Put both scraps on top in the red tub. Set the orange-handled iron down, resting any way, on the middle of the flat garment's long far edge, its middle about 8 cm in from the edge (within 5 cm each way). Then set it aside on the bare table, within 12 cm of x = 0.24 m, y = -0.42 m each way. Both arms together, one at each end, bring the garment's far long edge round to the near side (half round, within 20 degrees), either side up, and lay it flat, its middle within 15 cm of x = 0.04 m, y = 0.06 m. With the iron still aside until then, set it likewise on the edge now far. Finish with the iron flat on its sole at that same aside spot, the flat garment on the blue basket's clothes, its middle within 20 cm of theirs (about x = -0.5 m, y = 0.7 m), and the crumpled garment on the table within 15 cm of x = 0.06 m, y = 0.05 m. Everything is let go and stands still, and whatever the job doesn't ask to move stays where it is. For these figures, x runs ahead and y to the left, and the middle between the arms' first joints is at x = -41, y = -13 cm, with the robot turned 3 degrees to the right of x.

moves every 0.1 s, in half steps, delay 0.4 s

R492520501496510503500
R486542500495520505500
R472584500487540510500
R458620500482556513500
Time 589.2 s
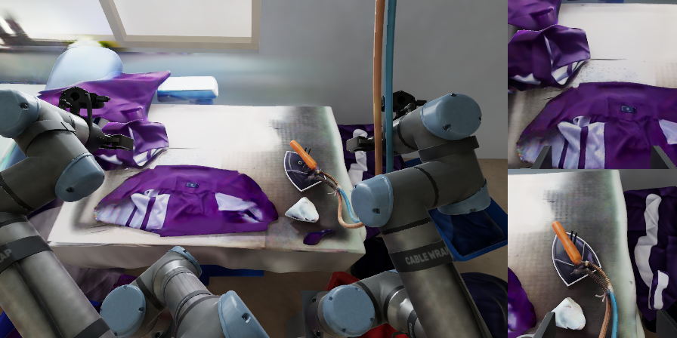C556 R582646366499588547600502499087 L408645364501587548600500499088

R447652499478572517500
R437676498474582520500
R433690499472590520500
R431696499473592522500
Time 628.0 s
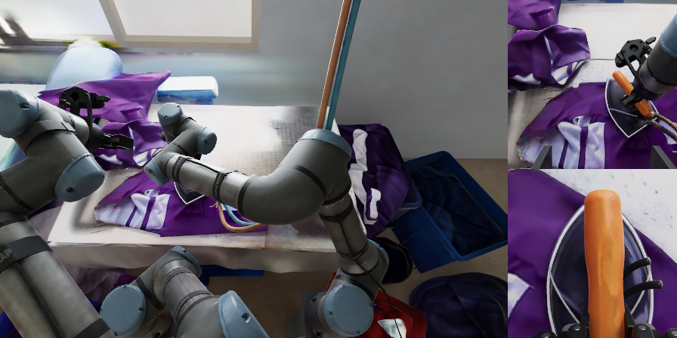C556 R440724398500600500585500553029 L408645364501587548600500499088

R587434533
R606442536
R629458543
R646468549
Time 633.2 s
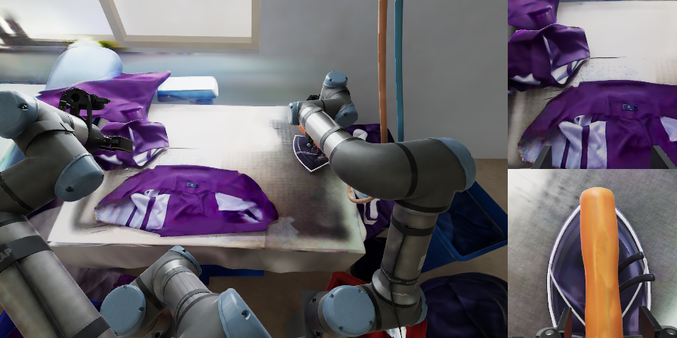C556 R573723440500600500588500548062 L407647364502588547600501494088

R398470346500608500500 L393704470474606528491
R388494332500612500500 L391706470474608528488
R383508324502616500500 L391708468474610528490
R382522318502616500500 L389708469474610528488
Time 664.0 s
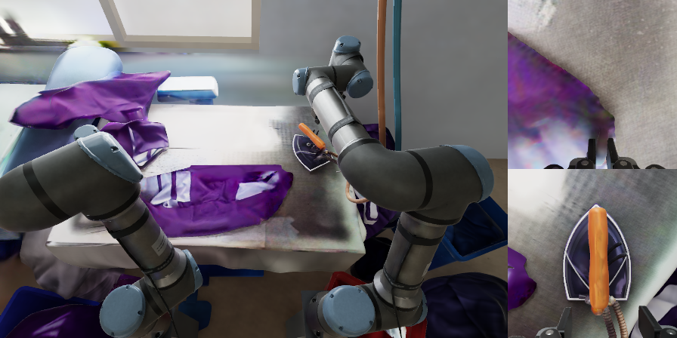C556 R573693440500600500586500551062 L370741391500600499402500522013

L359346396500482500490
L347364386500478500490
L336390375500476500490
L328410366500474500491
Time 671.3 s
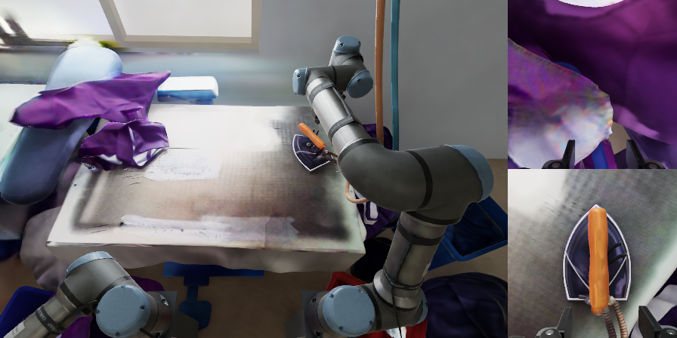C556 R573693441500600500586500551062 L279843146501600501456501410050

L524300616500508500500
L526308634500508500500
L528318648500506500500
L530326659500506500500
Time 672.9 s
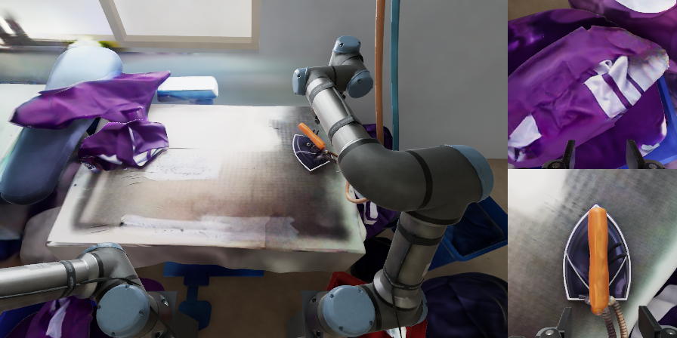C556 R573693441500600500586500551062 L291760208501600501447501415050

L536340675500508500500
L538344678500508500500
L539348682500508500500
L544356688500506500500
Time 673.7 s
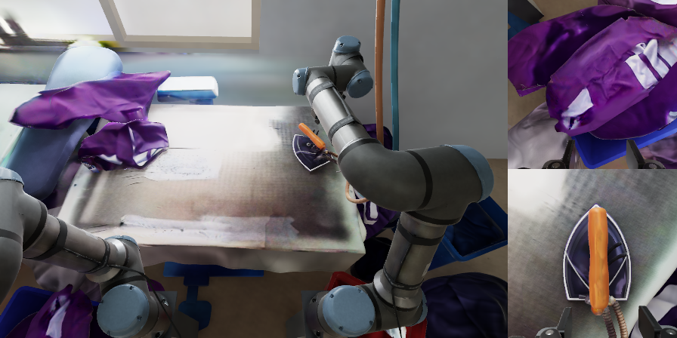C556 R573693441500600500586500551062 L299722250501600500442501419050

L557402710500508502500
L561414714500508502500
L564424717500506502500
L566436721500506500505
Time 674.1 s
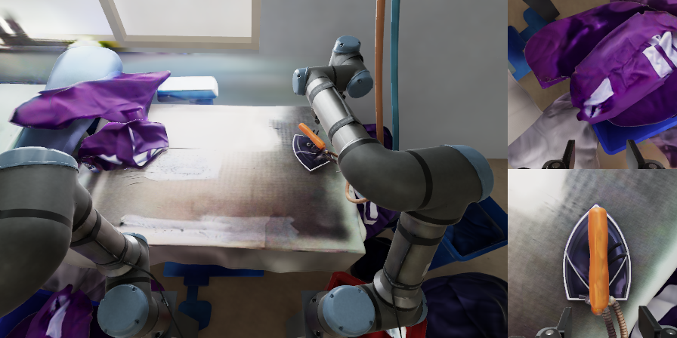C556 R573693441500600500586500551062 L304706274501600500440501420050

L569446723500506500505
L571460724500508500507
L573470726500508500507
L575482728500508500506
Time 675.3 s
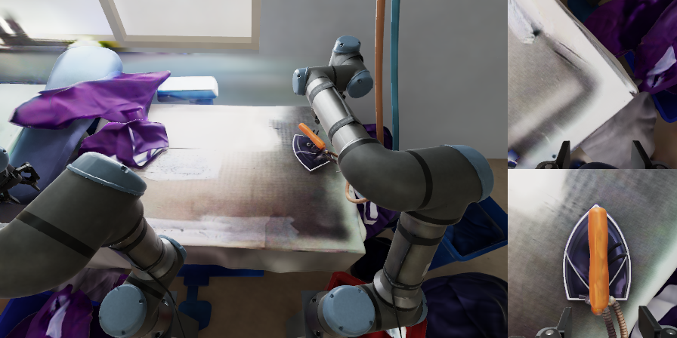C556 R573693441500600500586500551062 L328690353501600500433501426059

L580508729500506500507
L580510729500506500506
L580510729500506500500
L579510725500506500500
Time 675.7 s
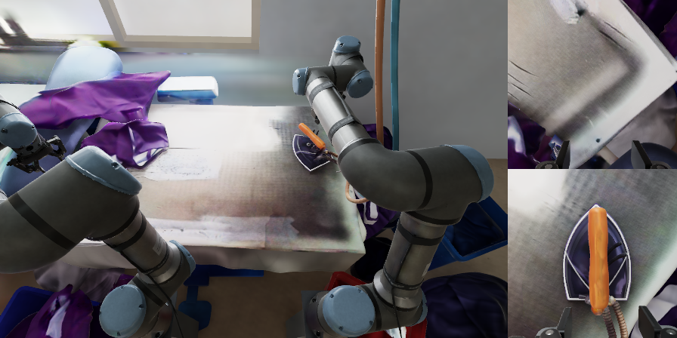C556 R573693441500600500586500551062 L339691384501600500431501428061

L579510721500506500500
L568508691500506500500
L558508662
L541506611
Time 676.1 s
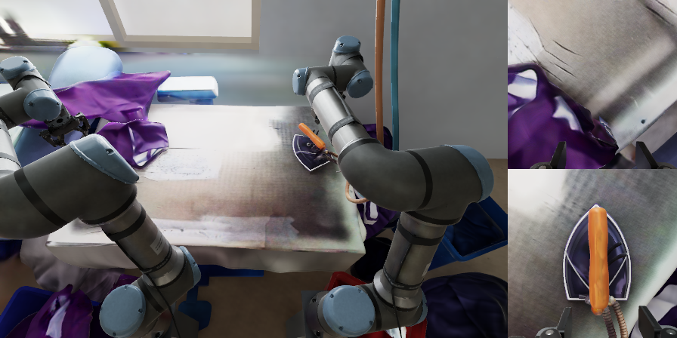C556 R573693441500600500586500551062 L348691411501600500429501430066

L526506571
L515504538
L507504519
L503502510
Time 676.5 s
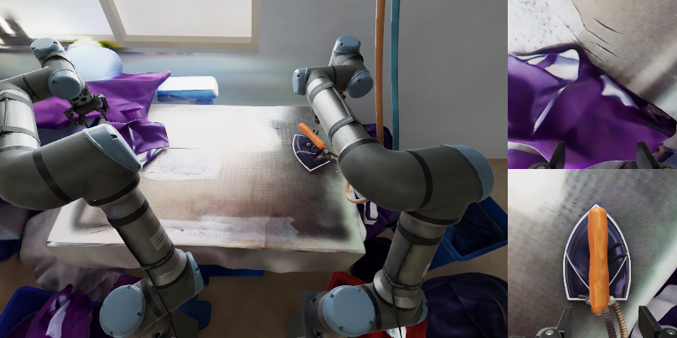C556 R573693440500600500586500551062 L355692432501600500428501431067

L501502506
hold
hold
hold
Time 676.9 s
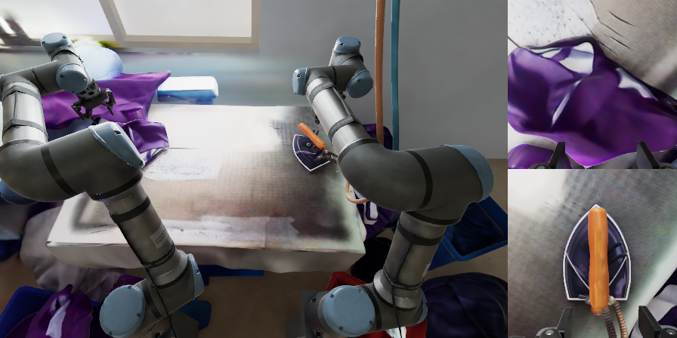C556 R573693440500600500586500551062 L357692438501600500427501431067

hold
hold
L498518500
L496538503500502500500
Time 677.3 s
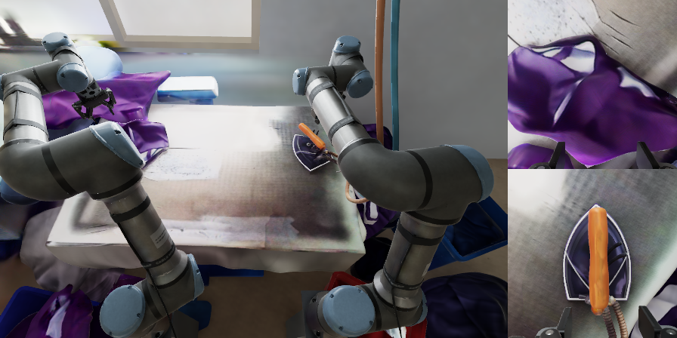C556 R573693440500600500586500551062 L357693439501600500427501431067

L493568507
L491594511500504500500
L491604509
L493610507
L495600505
L496590503
L498574500
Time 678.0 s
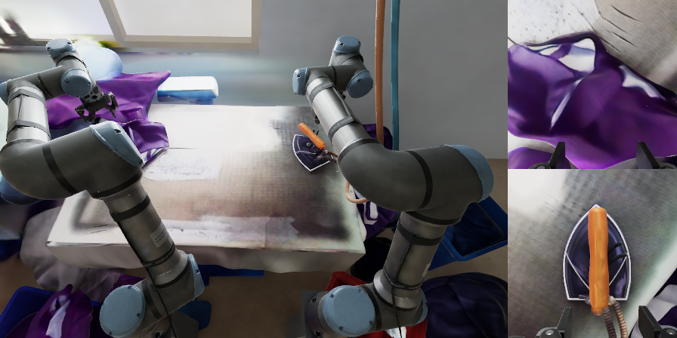C556 R573693440500600500586500551062 L357701440501600500426501432067

L498562500
L498544498498500500460
L500528498498500500460
L500516498498500500460
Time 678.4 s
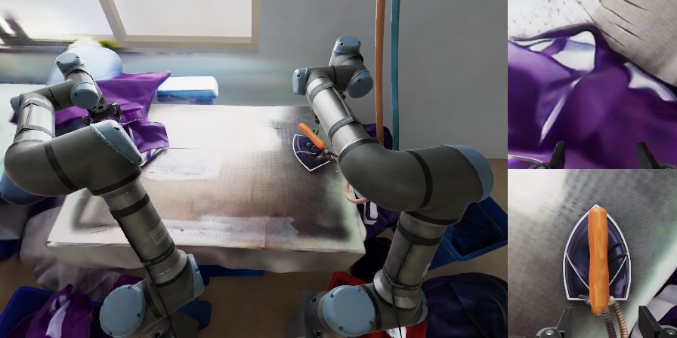C556 R573693440500600500586500551062 L356711440501600500426501433067

L500510498
L500506500500500500460
L500504500500500500460
L500502500500500500473
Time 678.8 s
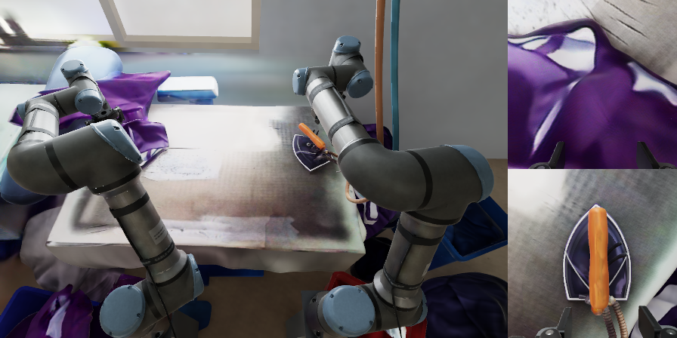C556 R573693440500600500586500551062 L356717440500600500426500433062

L500502500500500500473
L502500500500500500478
L502500500500500500486
L500500500500500500486
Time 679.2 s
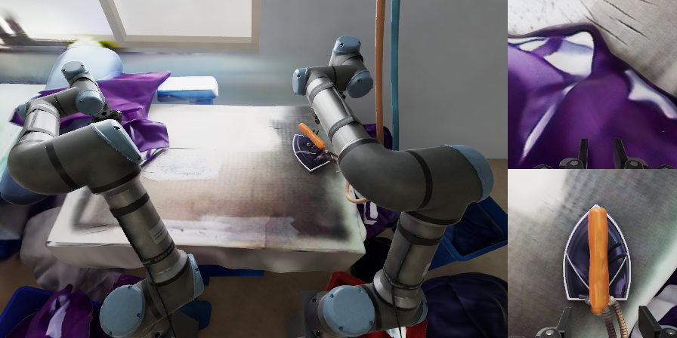C556 R573693440500600500586500551062 L356718440500600500426500433024

L500500500500500500486
hold
hold
hold
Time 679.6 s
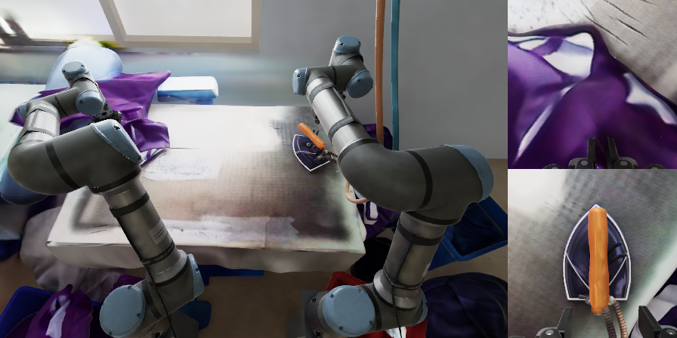C556 R573693440500600500586500551062 L356718440500600500426500433014

hold
hold
hold
hold
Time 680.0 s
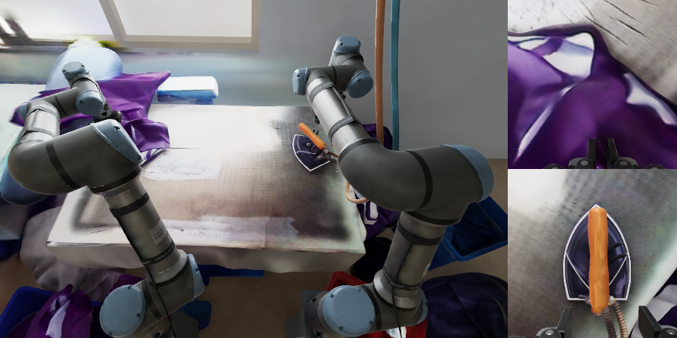C556 R573693440500600500586500551062 L356718440500600500426500433014

hold
L511480492
L522460485
L548438465
L570424450
L597430428
L617440413
L634460403
L643474396
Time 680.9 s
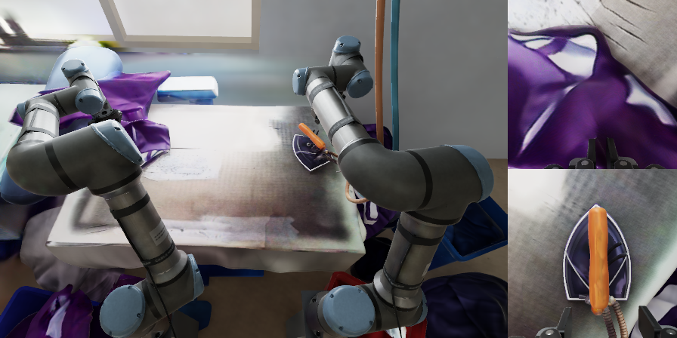C556 R573693440500600500586500551062 L358715439500600500426500433013

L647486393
L651492391
L651498391
L651502391
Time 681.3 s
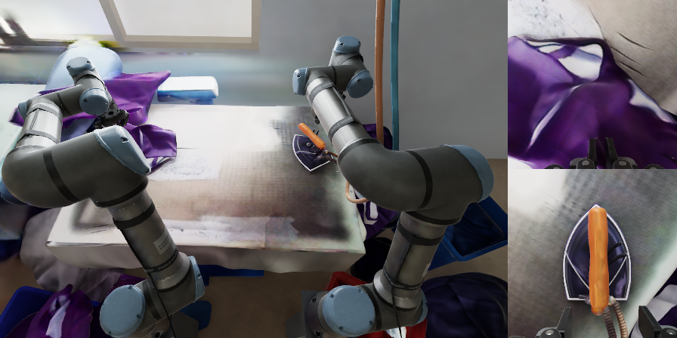C556 R573693440500600500586500551062 L371707429500600499426500433012

L647508393
L645512393
L634518401
L625520408
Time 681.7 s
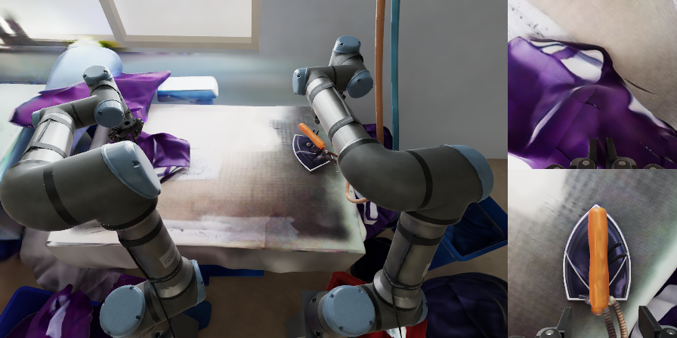C556 R573693440500600500586500551062 L389706416500600499426500433012

L616526416
L608528421
L605534423
L603538423
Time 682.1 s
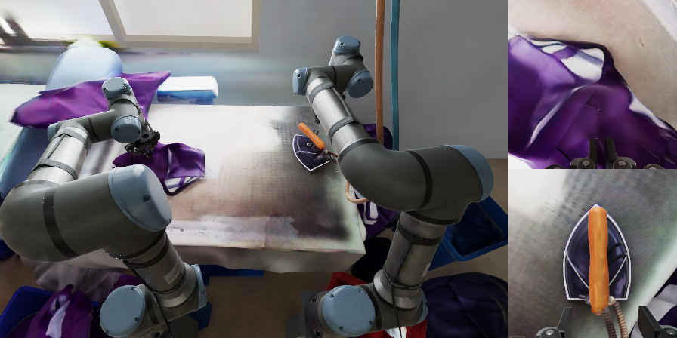C556 R573693440500600500586500551062 L408708402500600499426500433011

L595538428
L588536434
L564526453
L544518468
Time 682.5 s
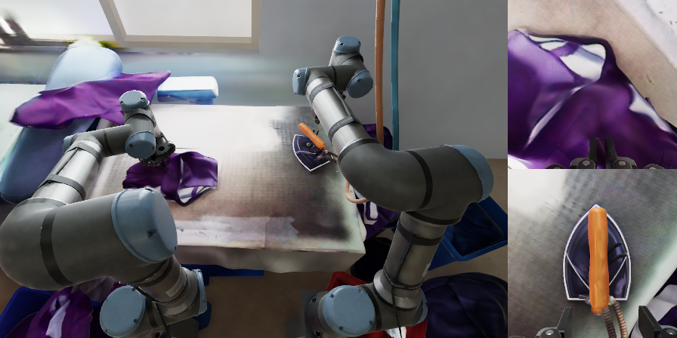C556 R573693440500600500586500551062 L420711394500600499426500433011

L524510483500500500540
L513504490500500500540
L505502495500500500540
L504500497500500500540
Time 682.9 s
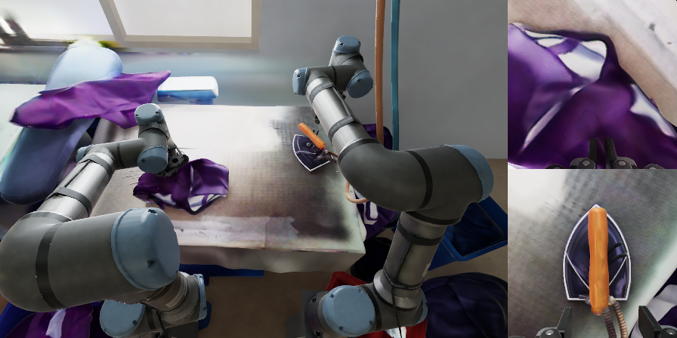C556 R573693440500600500586500551062 L430715387500600500426500433011

L502500498502500500540
L500500500502500500526
L500500500502500500511
L500500500500500500509
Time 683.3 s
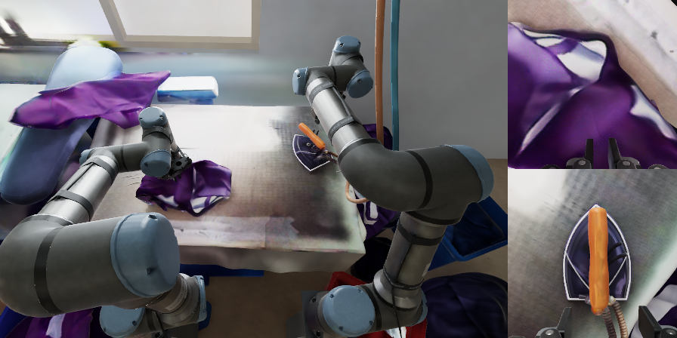C556 R573693440500600500586500551062 L432716385500600499426500433025

L500500502500500500506
L498500500
L498498500
L498500500
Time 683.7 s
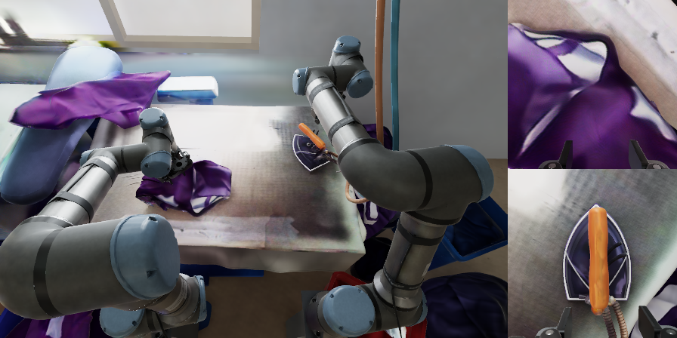C556 R573693440500600500586500551062 L433716385500600500426500433056

L498500500
L500500502
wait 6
L500478498
L500458498
L498416498
L498380498
L479352491500500500507
L459334481500500500507
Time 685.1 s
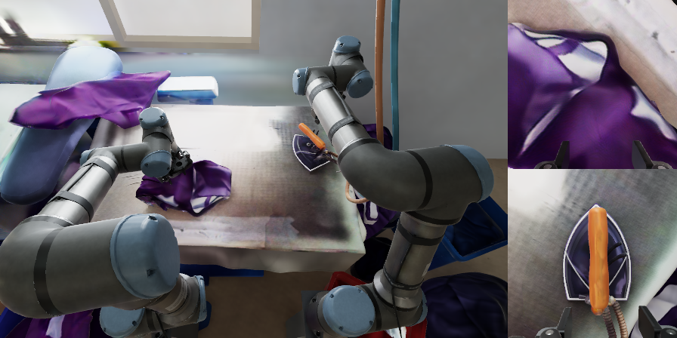C556 R573693441500600500586500551062 L433715385500600500426500433060

L429342467500500500521
L403356457500500500521
L403386457500500500524
L407412458500500500520
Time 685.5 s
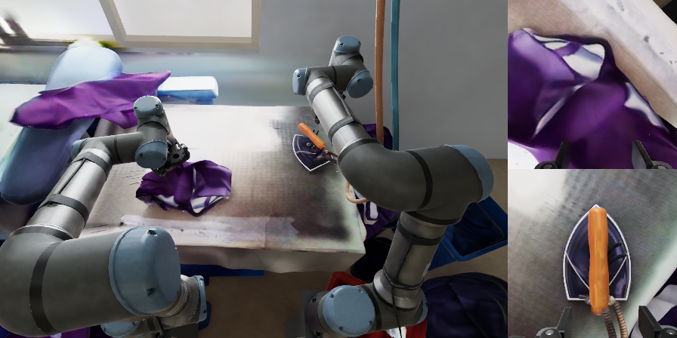C556 R573693441500600500586500551062 L431701385500600500426500433060

L433442469500500500513
L457466480500500500506
L476482489
L489490493
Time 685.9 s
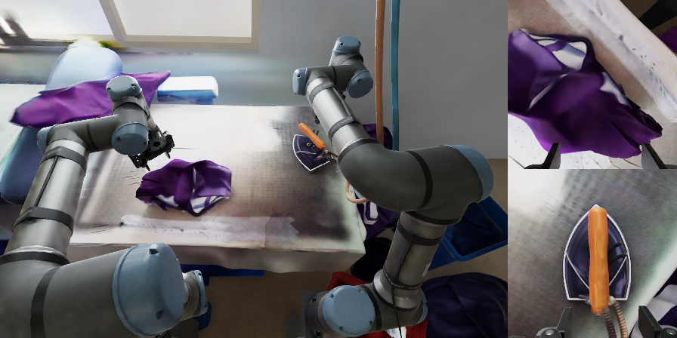C556 R573693441500600500586500551062 L422686381500600500426500433078

L494494497
L496496499
hold
hold
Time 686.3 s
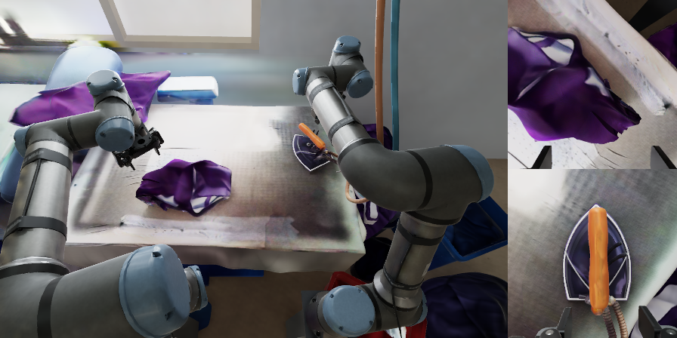C556 R573693441500600500586500551062 L416681378500600499426500433087

hold
hold
hold
hold
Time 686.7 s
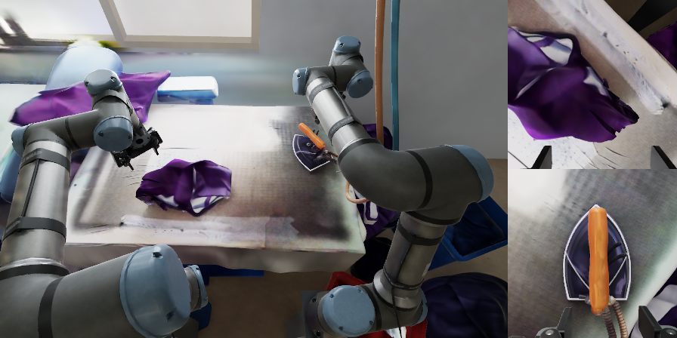C556 R573693441500600500586500551062 L415680377500600500426500433087

hold
hold
hold
hold
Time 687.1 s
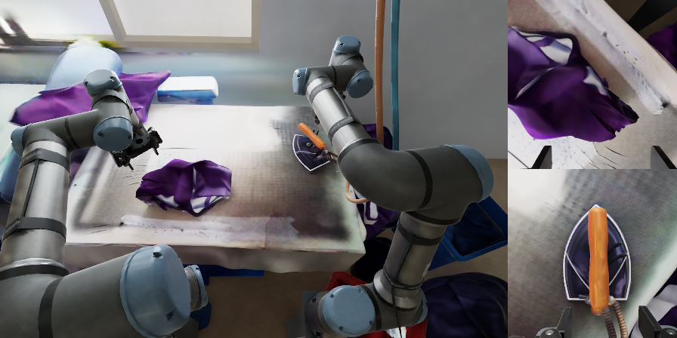C556 R573693441500600500586500551062 L415680377500600500426500433087

hold
hold
hold
hold
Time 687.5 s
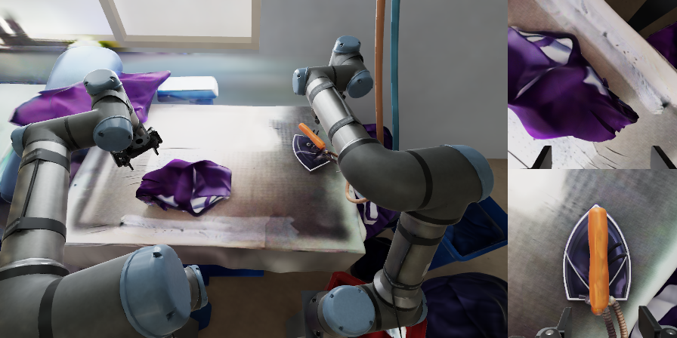C556 R573693441500600500586500551062 L415680377500600500426500433087

hold
hold
hold
hold
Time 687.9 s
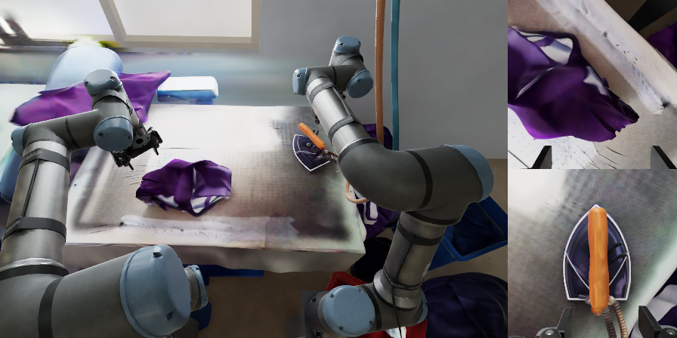C556 R573693441500600500586500551062 L415680378500600500426500433087

done
